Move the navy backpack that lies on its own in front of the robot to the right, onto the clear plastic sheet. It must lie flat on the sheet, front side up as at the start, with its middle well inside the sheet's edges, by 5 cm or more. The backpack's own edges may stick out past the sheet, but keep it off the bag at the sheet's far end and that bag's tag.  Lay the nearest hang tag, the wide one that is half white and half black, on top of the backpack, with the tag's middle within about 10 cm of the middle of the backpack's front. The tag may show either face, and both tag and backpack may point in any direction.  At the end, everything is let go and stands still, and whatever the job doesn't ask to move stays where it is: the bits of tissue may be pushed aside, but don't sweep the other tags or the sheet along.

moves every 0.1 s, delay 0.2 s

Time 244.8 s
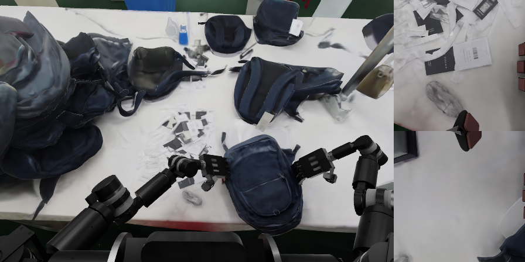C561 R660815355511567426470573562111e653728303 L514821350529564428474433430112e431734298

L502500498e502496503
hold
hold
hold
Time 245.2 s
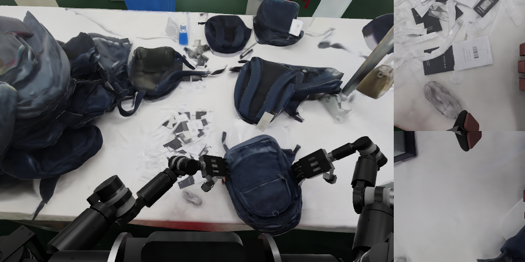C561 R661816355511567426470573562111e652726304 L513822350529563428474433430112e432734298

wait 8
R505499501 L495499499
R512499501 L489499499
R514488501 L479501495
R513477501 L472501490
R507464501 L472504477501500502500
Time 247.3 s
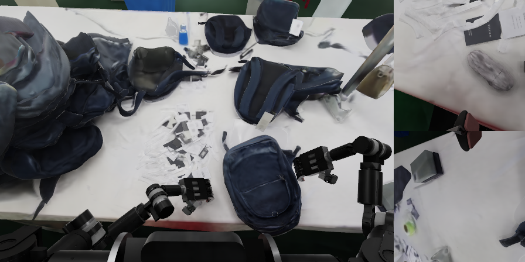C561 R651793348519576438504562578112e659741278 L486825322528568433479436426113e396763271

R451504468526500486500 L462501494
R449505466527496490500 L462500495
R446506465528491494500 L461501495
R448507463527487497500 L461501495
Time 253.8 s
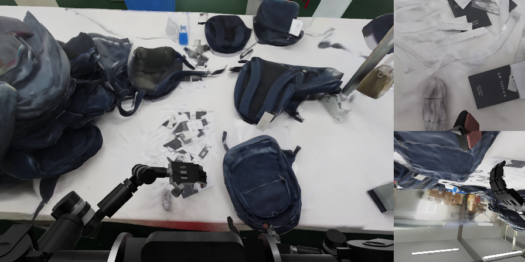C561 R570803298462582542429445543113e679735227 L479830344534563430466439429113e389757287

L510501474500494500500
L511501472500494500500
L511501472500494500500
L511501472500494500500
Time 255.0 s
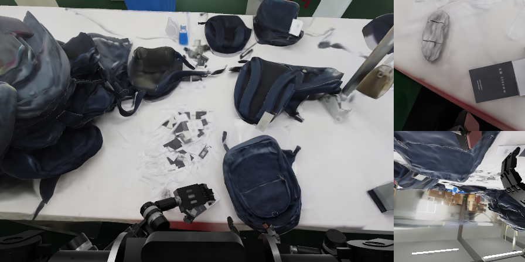C561 R570803298462582542429445543113e679735227 L492831312551563441486439422113e400766247

L512500474499495500500
L512500474499496500500
L512500475500496500500
L509500479500497500500e521488469
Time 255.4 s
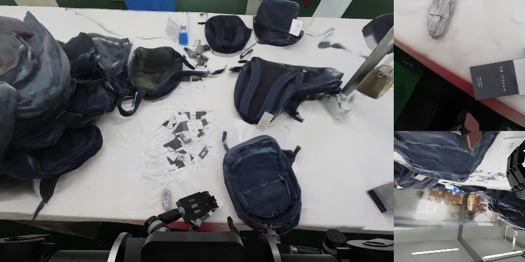C561 R570803298462582542429445543113e679735227 L497831301555563445491439421113e408764232

L508500482499498500500
L505500490
L502500497
hold
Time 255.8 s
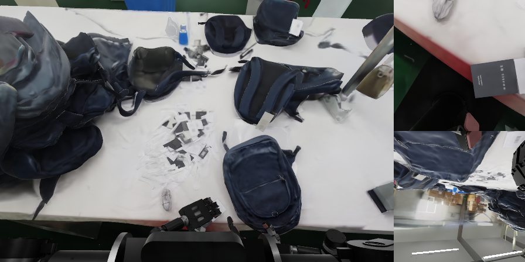C561 R570803298462582542429445543113e679735227 L500830295557563447494439421113e413760223

hold
L501494500
L502488501
L499484507
Re495503490 L496482513e506498502
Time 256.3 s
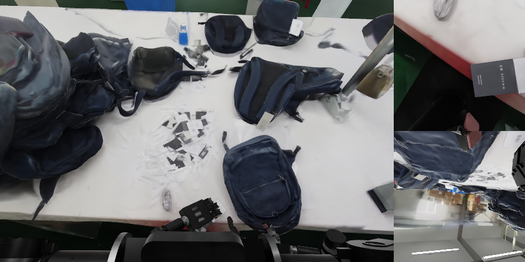C561 R570803298462582542429445543113e678735226 L500827295557563447495438421113e414760223

Re494503488 L485482526e499503513
L477483535
L466482541
L459481543
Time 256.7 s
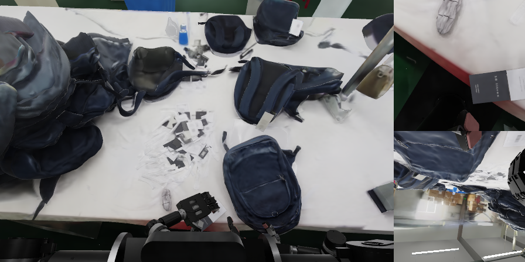C561 R570803298462582542429445543113e678736224 L494821304557562447494438422113e412761228

R494501501 L452481535
R489503501 L446482526
R476506500e483516497 L441484520
R465509500e476523498 L440485516
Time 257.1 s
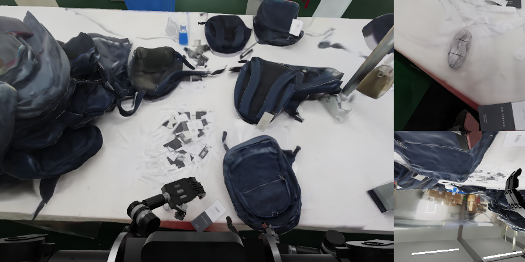C561 R566804298462583542428445543113e674740225 L470812320557562447494438422113e397766241

R452510500 L439485514
R444513500499499500500 L439485514
R442513500 L440485514
R441513501e452531501 L440485514
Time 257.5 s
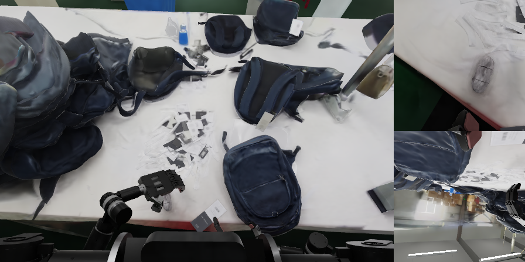C561 R545810298463583541428446544113e661750228 L444805326557562447494438422113e378766246

R445516501e447528493 L439485514
R450520500 L440484514e449487509
R464527500 L440484514e450484509
R476531500 L439485514
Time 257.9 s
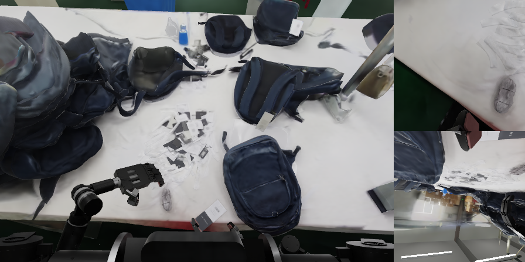C561 R524817299462583541428446543113e645760230 L422799331557562447494438422113e360763250

R486523500e469508489 L440485513
R492514500e478504488 L440484513
R497507500 L448486512
R500502500 L457488510
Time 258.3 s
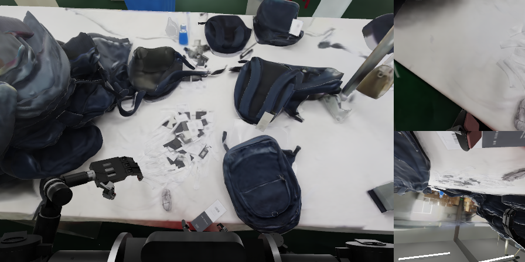C561 R517827299462583541428446543113e632764229 L393792338557563447494438421113e341755254

L472492507e480487502
L483495504e486491501
L491498501
Re496500495
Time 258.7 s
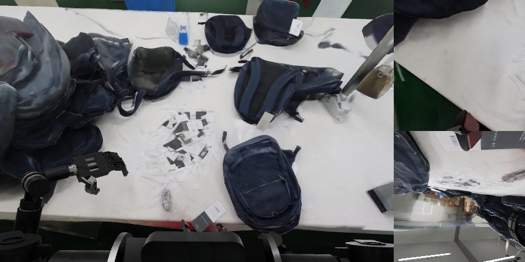C561 R517827299462583541428446543113e631764228 L382789340557563447494438421113e334750255

Re496500495
hold
hold
hold
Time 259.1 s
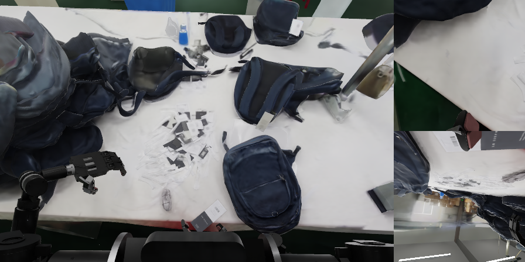C561 R517827299462583541428446543113e630764227 L381789340557563447495438421113e333749255

hold
hold
hold
hold
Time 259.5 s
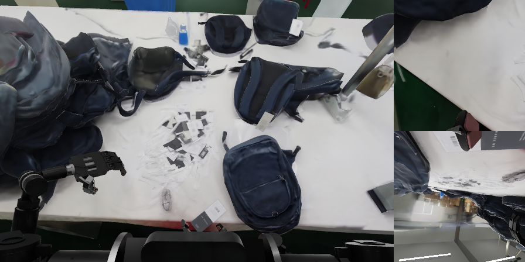C561 R517827299462583541428446543113e630764227 L381789340557563447495439421113e333749255

R502503499500499500500
R504506499
R503519500
R501530500
R500535501
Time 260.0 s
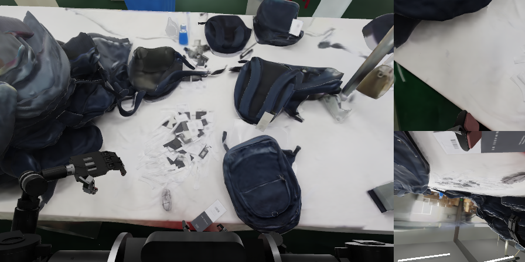C561 R518833299462583541427446542113e626765228 L381789340557563447495439421113e333749255

R500537501
R494529501
R489521501
R481511501
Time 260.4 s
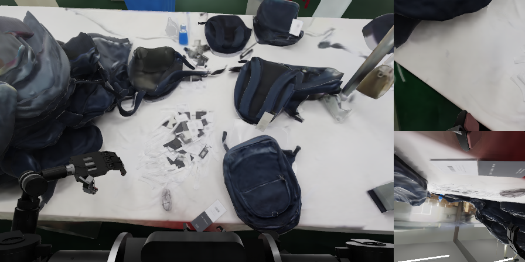C561 R518846299462583541427446542113e617767232 L381789340557563447495439421113e333749255

R474502501
R472499501
R473499501
R473499501
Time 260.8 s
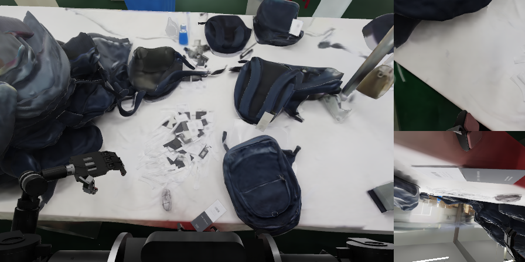C561 R508849299462583541428446543113e606767236 L381789340557563447495439421113e333749255

R472499501
R477497501499500502500
R482495500499500503500
R491490501498501506500
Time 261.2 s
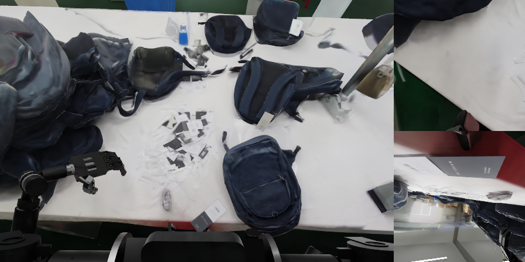C561 R497848300461583540428445543113e597767239 L381789340557563447495439421113e333749255

R498484502496502509500
R502485504496504510486
R503485504496505511486
R502486505496505512488
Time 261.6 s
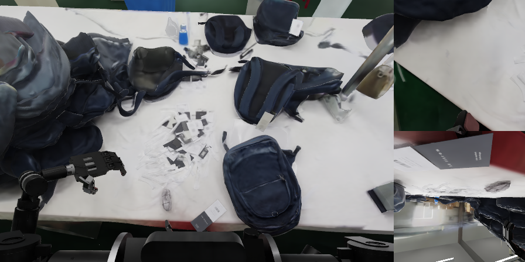C561 R495842300452579538437439548097e593766240 L381789340557563447495439421113e333749255

R502486506497506512486
R502491505497505508488
R501496503498502505487
R501499503499501502478
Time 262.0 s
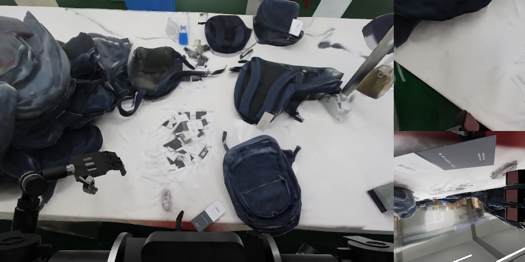C561 R496837302443572539452432555071e589765242 L381789340557563447495439421113e333749255

R501502503500500500476
R502502502500500500478
R502502503500500500475
R502502502500500500487
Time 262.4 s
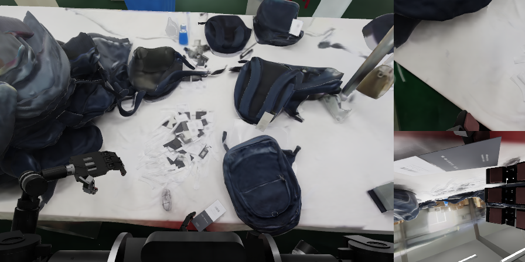C561 R496837304441571538453432556022e586765245 L381789340557563447495439421113e333749255

R501502503500500500484
R501502502500500500496e492497509
R500501501500500500494
R500498501
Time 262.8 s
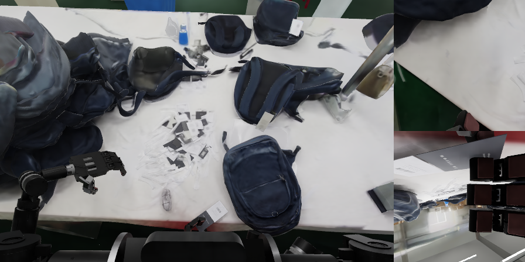C561 R497838304441571538453432556000e586764246 L381789340557563447495439421113e333749255

R500496500500500499500
R500487499499500496500e542510460
R502486499500500497500
R503480497501500496500
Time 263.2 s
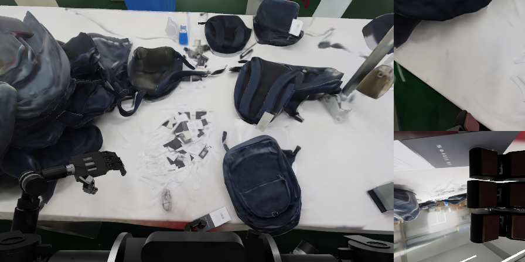C561 R496835305444574537452434557000e591765241 L381789340557563447495439421113e333749255

R500469499498500492500
R501460497498500491500
R502470498500500493500
R501480499501499496500
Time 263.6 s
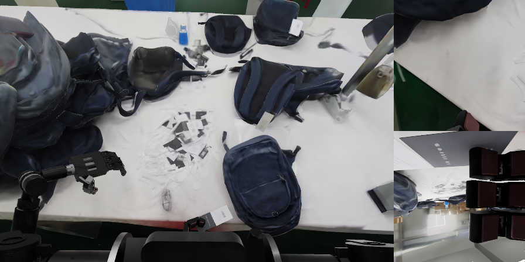C561 R497824305452580535445441560000e607767229 L381789340557563447495439421113e333749255

R500491500
R500497500
hold
hold
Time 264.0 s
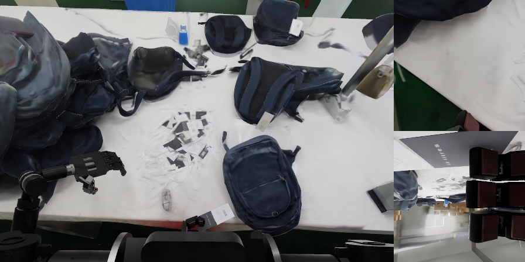C561 R497819304454582535443443559000e614767228 L381789340557563447495439421113e333749255

R505499504499501500500
R509499508498502499500
R520497518495503498500
R529494526492504498500
R540491535491506497500
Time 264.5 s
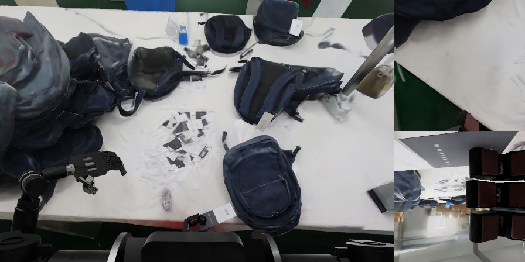C561 R502818308456584531444447564000e620766232 L381789340557563447495439421113e333749255

R546490540490507497500e539493532
R547489543490506496500e517496501
R550491545488508496500
R555493549486510495500
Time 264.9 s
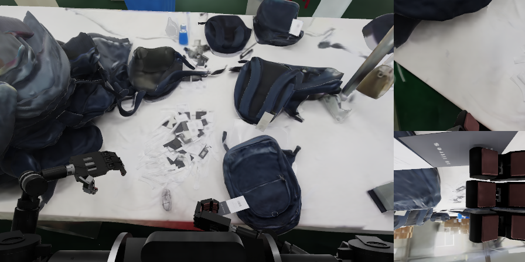C561 R519815323462590520449462577000e632765241 L381789340557563447495439421113e333749255

R552495545487509495500
R549497544487509496500
R549498545487509496500
R548500545486509496500
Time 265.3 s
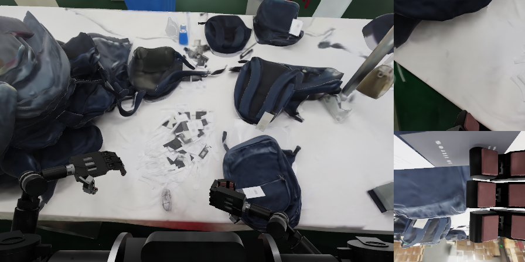C561 R543814342469595502459485590000e631765243 L381789340557563447495439421113e333749255

R548502545485510495500
R543502541487509496500
R537501536489507497500e507489541
R526509524492505498500e506492529
